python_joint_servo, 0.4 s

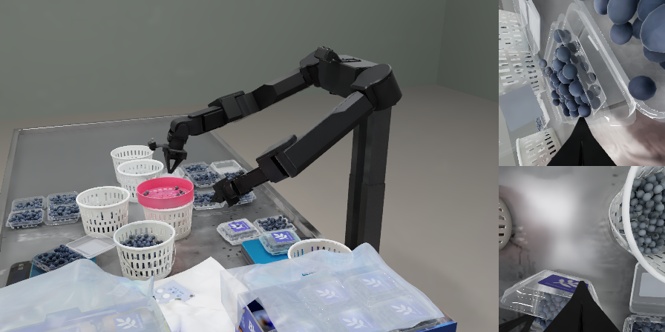R joints -59 25 62 -60 -62 -24 71, 610 -223 138, 26 3 -96, 8 -100 -1, 0. L joints 60 -7 -112 67 -10 -1 -17, 478 -120 38, 51 -64 -58, -36 45 -82, 0. Camera 997 1681 858, -33 -88 -34, -94 35 0
right.servo_j([-1.029, 0.442, 1.083, -1.046, -1.075, -0.414, 1.234])
right.gripper.move(0.000)
left.servo_j([1.042, -0.128, -1.947, 1.172, -0.172, -0.011, -0.304])
left.gripper.move(0.000)

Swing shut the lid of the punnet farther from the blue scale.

right.servo_j([-0.935, 0.534, 1.098, -1.345, -1.036, -0.579, 1.286])
left.servo_j([1.038, -0.132, -1.953, 1.179, -0.162, -0.035, -0.307])
